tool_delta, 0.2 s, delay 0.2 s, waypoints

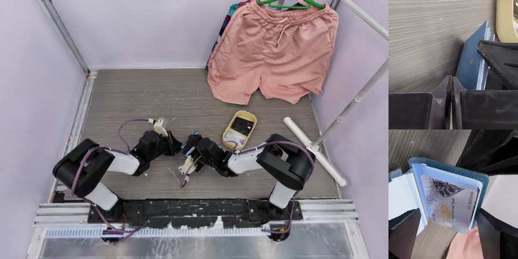R -16 906 447, -61 59 53, -44 -81 40, 71. L -70 905 445, 62 43 65, 74 -59 -32, 0. Camera 949, -1 87 50, 100 2 0

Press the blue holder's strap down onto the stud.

R500509451498500508505 L498495500502498500500
